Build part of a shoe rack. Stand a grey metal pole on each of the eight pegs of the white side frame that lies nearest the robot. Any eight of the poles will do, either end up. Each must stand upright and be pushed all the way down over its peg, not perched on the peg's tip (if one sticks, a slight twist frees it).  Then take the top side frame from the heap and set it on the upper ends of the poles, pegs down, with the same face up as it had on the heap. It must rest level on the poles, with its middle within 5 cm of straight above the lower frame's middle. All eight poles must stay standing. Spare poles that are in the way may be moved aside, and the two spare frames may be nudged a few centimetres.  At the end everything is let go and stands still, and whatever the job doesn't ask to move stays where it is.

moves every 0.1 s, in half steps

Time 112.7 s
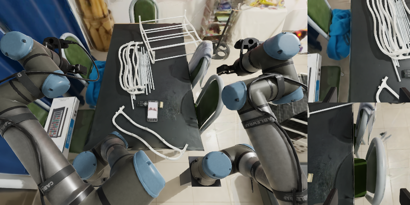C559 R585641375500588548600501499088 L405639373502588548600498500087

L490454499498502514500
L479408500496504528500
L473374501498506537500
L473378499498506535500
L476378497501504534500
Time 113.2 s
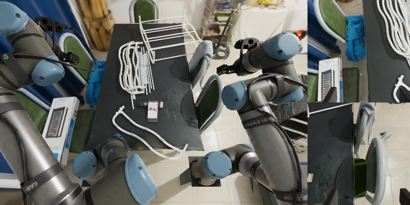C559 R585641375500588548600501499088 L400618373484587547598519497087

L478378498501502534500
L480378496503502532500
L483378495503502532500
L486376492504500530500
L488376490504500528500
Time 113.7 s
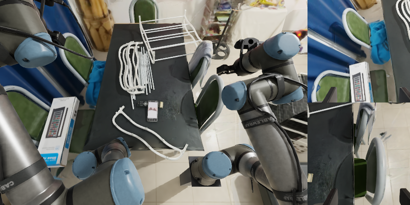C559 R585641375500588548600501499088 L396589371464579550590544497087

L489376487507498527500
L490376485509498527500
L493376481509498527500
L493376481509498527500
L497422487506498516500
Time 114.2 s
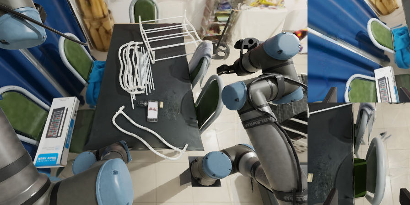C559 R585641375500588548600501499088 L394562367447566554579562502087

L499468496502498507500
hold
hold
hold
R494492507500500500460
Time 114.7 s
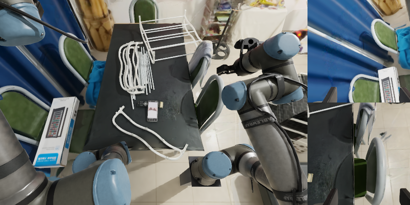C559 R585641375500588548600501499088 L394560367446565553578563502087

R490486512500500500460
R490486512500500500460
R496494505500500500460
R500500500500500500469
R500500500500500500480
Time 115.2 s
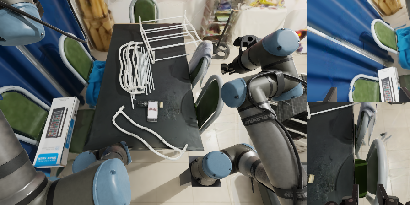C559 R583639376500588548600501499027 L394560367446565553578563502087

R500500500500500500494
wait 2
R496498507
R487498532502498501500
R471500567504498499500
R454504603504496499500
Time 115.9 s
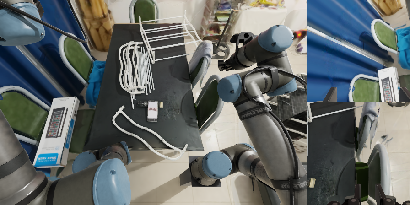C559 R580639384499587549600501500024 L394560367446565553578563502087

R438508632507496498500
R422518659508496500500
R404534679511496499500
R387554693509494498500
R373574699511494499500
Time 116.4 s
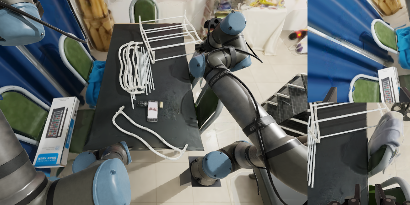C559 R560646422498584555600500504024 L394560367446565553578563502087

R362596700511492499500
R354620694512494501500
R349642682513492499500
R347662665512494501500
R350676642510494501500
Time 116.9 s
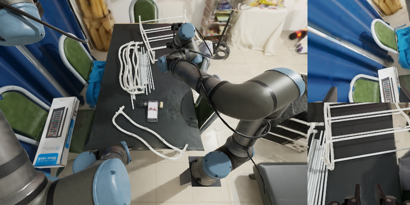C559 R527676464495578563600499509024 L394560367446565553578563502087

R359686618510494501500
R369690596510494501500
R384686573510494501500
R400674553508496502500
R417656535508496502500
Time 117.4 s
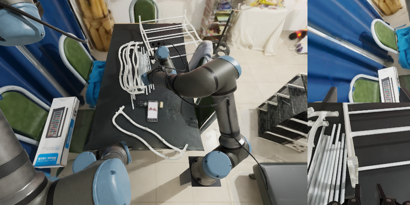C559 R499717483491573568599500513024 L394560367446565553578563502087

R436630521506498502500
R455598512
R473560507502498501500
R489528503
R496508499
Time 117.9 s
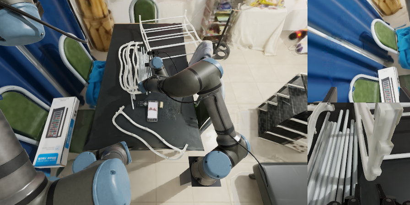C559 R492734485489571570599500515024 L394560367446565553578563502087

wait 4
R498502499
R498504499
R496506501
R496506501
R496506501
R498504499
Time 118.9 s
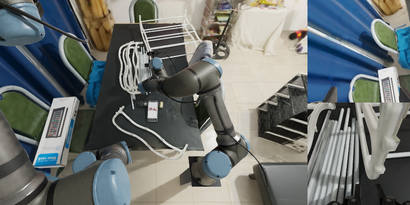C559 R491735485489571570599500515024 L394560367446565553578563502087

R498504501
R498504501
R498506501
R498506501
R498506501
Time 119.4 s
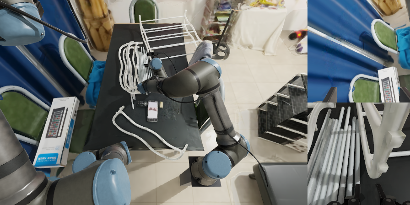C559 R490736485489571570599500515024 L394560367446565553578563502087

R498504501
R498504499
R498504499
R500506500
R500506500
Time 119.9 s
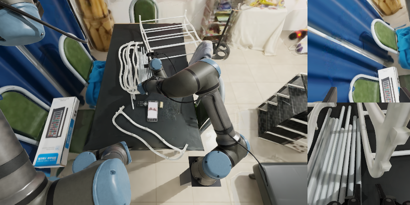C559 R490737485489571570599500515024 L394560367446565553578563502087

R502506501
R502506501
R502508501
R500508500
R500508500
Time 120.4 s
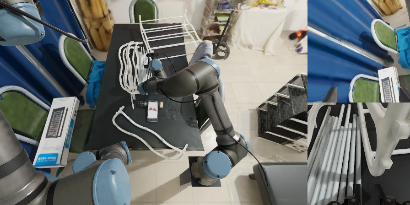C559 R490738485489571570599500515024 L394560367446565553578563502087

R502506501
R501506502
R501506502
R502508501
R500500500
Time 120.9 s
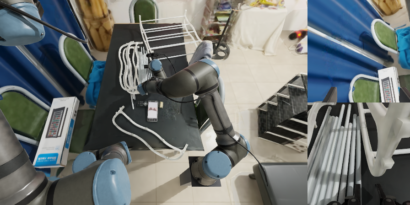C559 R490738485489571570599500515024 L394560367446565553578563502087

hold
R500498500
R500496500
R500494500
R500494500
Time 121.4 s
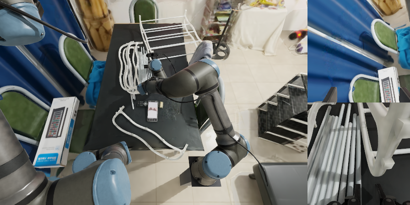C559 R490738485489571569599500515024 L394560367446565553578563502087

R500496500
R502500501
R502504501502500501500
R502504501
R502506501
R505504495
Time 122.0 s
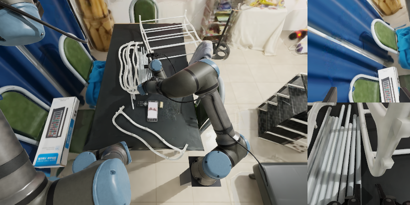C559 R490738485489570570599500515024 L394560367446565553578563502087

R507504491
R511502484
R512502480
R513502477
R510502478
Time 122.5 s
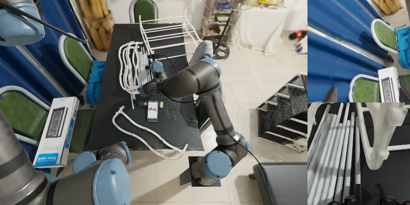C559 R492738482489570570599500515024 L394560367446565553578563502087

R510502478
R510502478
R509502484
R508502486
R508502486
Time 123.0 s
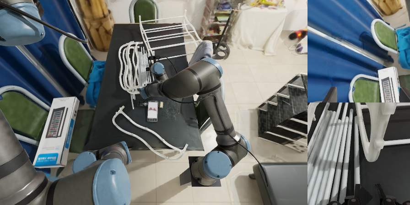C559 R494738478489570570599500515024 L394560367446565553578563502087

R508502486
R506502485
R506502485
R506502485
R505502489
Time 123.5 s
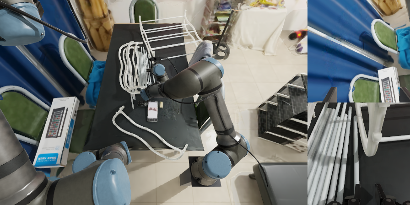C559 R495738475489570570599500515024 L394560367446565553578563502087

R504494495
R503488497
R492478500
R483472501
R482476503
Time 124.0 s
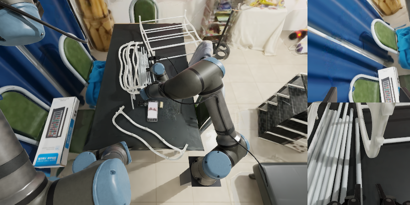C559 R494736475489571570599500515024 L394560367446565553578563502087

R493486502
R499494502
R500494500
R499494502
R499494502
hold
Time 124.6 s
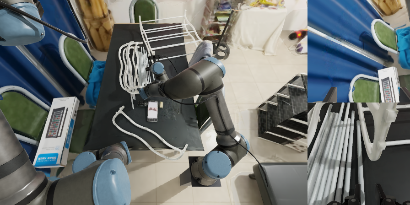C559 R493735475489571570599500515024 L394560367446565553578563502087

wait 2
R492510498500496500494
R486520498500492500494
R484522498500492500495
R492526498
R498530499
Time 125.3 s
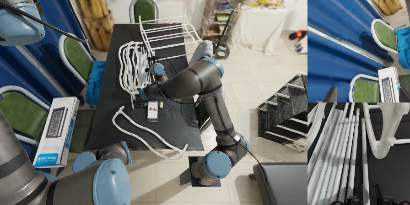C559 R491737475487570570598500519018 L394560367446565553578563502087

R498532499
R498526499
R499514498
R499510498
R501506498500500500482
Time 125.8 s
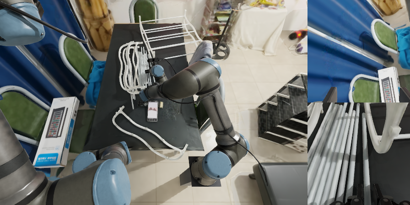C559 R491741475487570570598500519018 L394560367446565553578563502087

R500506500500500500482
R501506498500500500483
R501506498500500500492
R501506498498500499492
R501506498498500499492
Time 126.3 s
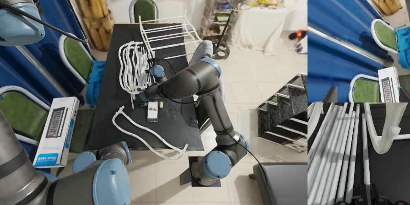C559 R491741475486570570598500519009 L394560367446565553578563502087

R501506498
R501506498
R501506498
R501506498
R492486485
R485466473496500499492
R481438451488500497492
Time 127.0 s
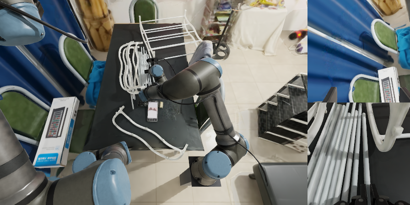C559 R489738471487572568598500519009 L394560367446565553578563502087

R483422441482500497492
R496408426474500495492
R508402421472500496492
R515398419472500496492
R514400421472500496492
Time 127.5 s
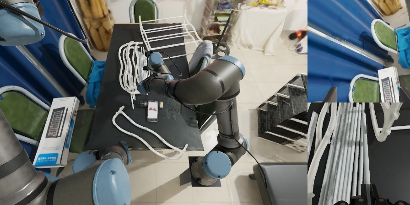C559 R490718455490585553598500518009 L394560367446565553578563502087

R514400421473498494492
R514396421473500494492
R512396420472500496492
R510398422472504496492
R506398421472510496492
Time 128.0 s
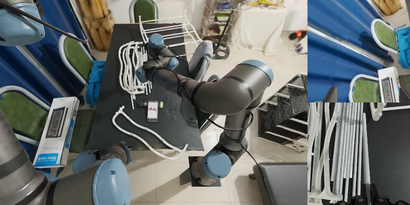C559 R493695436495595532598500517009 L394560367446565553578563502087

R502398418472518496492
R496398418471526498492
R494402419473530501492
R488408424475532501492
R488412426475534501492
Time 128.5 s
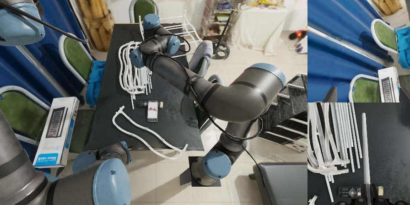C559 R492674418500599511600500496009 L394560367446565553578563502087

R487416430476536504492
R487416430478538504492
R486418432479536507492
R484420433479536507492
R486420434479534509492
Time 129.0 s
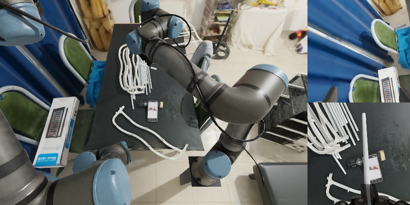C559 R489656403497600493595500467009 L394560367446565553578563502087

R486420432479536509492
R487412428478534512492
R486408423475536514492
R489402420477532516492
R494402419477528516492
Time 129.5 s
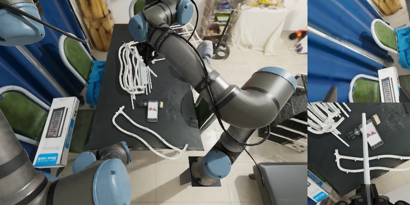C559 R486636386484596477582500443009 L394560367446565553578563502087

R502400420479520517492
R506398421476514518492
R506434450487506511492
R502470478495502505492
hold
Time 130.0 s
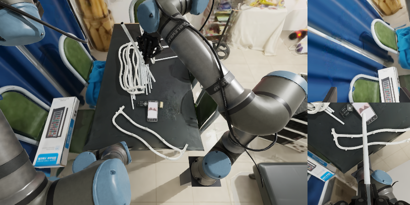C559 R487622374474591468578500437009 L394560367446565553578563502087

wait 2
R496500501
R482510503499502502492
R463526506499506504492
R443544509498508506492
R427558508498510508492
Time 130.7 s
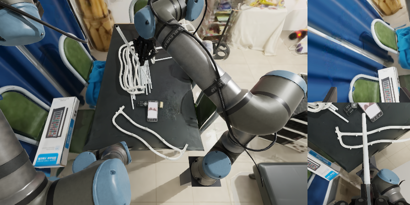C559 R480627375470590468575502434009 L394560367446565553578563502087

R415568505495510509492
R406578501495512509492
R402584493493512510492
R400592486493514510492
R403596477490512512492
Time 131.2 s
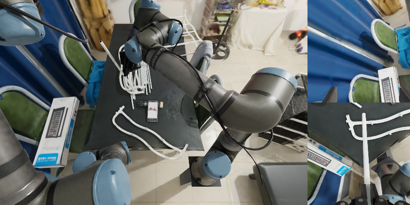C559 R461642374461586468569505428009 L394560367446565553578563502087

R408596466490512512492
R414594457488512513492
R425592450487512511492
R435588444487510511492
R446582441487508509492
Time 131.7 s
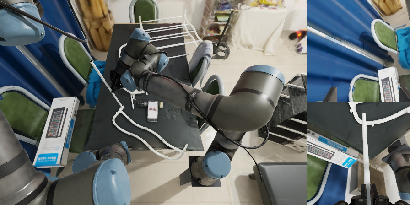C559 R441665363449578465561504421009 L394560367446565553578563502087

R457574440487506509492
R468564443487506509492
R478554446488504507492
R484544454490504506492
R489532466493502502492
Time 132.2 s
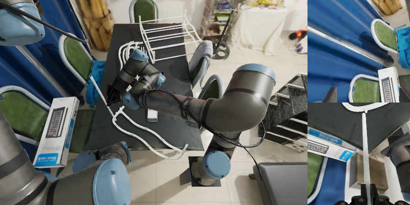C559 R434677351443572460558501418009 L394560367446565553578563502087

R493520479
R498510491
R499506496
R500504500
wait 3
R501510502
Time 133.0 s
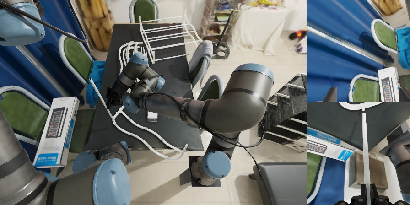C559 R434679349443571460557500418009 L394560367446565553578563502087

R501516502
R501518502
R500512500
R500508500
R499510498
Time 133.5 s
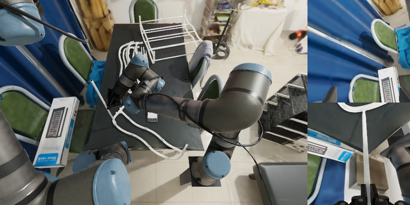C559 R434682350443571460557500418009 L394560367446565553578563502087

R497512497
R495512495
R497510497
R499508498
R500510500
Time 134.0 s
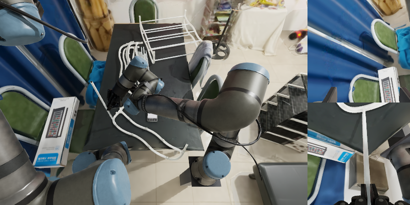C559 R433684349443571460557500418009 L394560367446565553578563502087

R502510501
R502512501
R502510501
R502508501
R502506501
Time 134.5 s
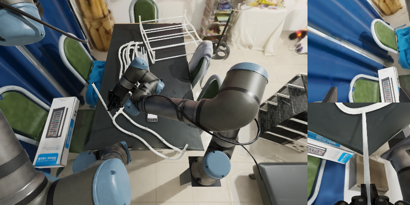C559 R434686349443571460557500418009 L394560367446565553578563502087

R502506501
R500508500
R500508500
R500506500
R500506500
